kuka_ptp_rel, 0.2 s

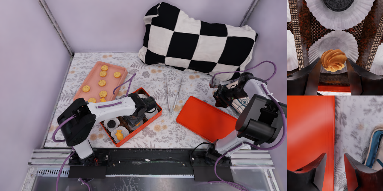R joints -27 95 64 -54 -30 -82, 290 -388 73, 28 42 -86, 84 -54 2, 34. L joints -56 101 66 -58 -19 -100, 190 75 46, 26 24 -94, 68 -73 1, 42. Camera -123 11 857, 51 2 -86, 1 -100 -2

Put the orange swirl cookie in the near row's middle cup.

R: GRIP(33.6)
L: PTP_REL {A1 0.06, A2 0.36, A3 -0.45, A4 0.82, A5 0.00, A6 0.06}
L: GRIP(36.0)
